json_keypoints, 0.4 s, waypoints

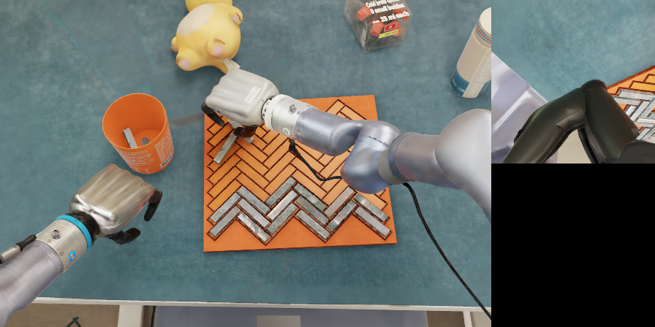R 459 102 49, -27 32 -91, 46 87 17, 20, tips -30 98 104, -51 120 129, -52 80 88, -62 79 67, -76 79 55. L 265 219 87, -18 -29 -94, 86 -51 0, 18, tips 16 97 108, 39 119 132, 41 76 89, 54 80 72, 68 78 57. Camera -3 -3 862, 44 8 -90, 5 -100 -6
{"right": {"points": [491.9, 63.1, 158.2, 450.3, 84.2, 45.9, 468.7, 118.9, 52.7], "thumb": [-29.7, 98.3, 104.5], "index": [-50.5, 120.4, 128.7], "middle": [-51.9, 79.7, 88.1], "ring": [-62.2, 79.0, 67.5], "little": [-76.4, 79.4, 55.1]}, "left": {"points": [286.2, 254.4, 199.6, 281.5, 209.6, 86.7, 248.7, 229.2, 86.8], "thumb": [16.2, 96.8, 108.4], "index": [38.8, 118.8, 131.7], "middle": [41.4, 76.3, 89.0], "ring": [54.4, 79.9, 72.3], "little": [68.3, 78.0, 56.8]}}

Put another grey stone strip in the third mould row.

{"right": {"points": [479.2, 69.0, 154.4, 436.5, 87.2, 41.3, 457.7, 127.6, 49.3], "thumb": [-29.4, 98.5, 103.9], "index": [-50.5, 119.9, 128.6]}, "left": {"points": [286.3, 254.5, 199.8, 283.1, 208.8, 86.9, 247.3, 230.2, 87.0], "thumb": [16.0, 96.9, 108.0], "index": [38.8, 118.6, 131.6]}}
